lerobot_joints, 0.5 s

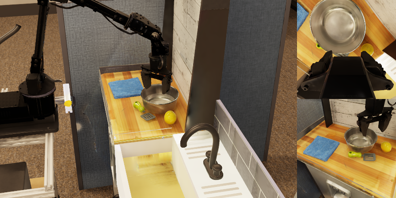R joints -8 13 15 2 60 -55, 331 -49 99, 5 2 -100, 71 -70 2, 50. Camera 108 -1022 673, 17 83 -53, 98 -20 0
{"j1.pos": -7.8, "j2.pos": 12.9, "j3.pos": 14.7, "j4.pos": 2.4, "j5.pos": 60.2, "j6.pos": -55.2, "grip.pos": 100}

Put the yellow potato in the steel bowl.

{"j1.pos": -15.5, "j2.pos": 27.5, "j3.pos": 6.8, "j4.pos": 2.4, "j5.pos": 55.0, "j6.pos": -82.2, "grip.pos": 100}
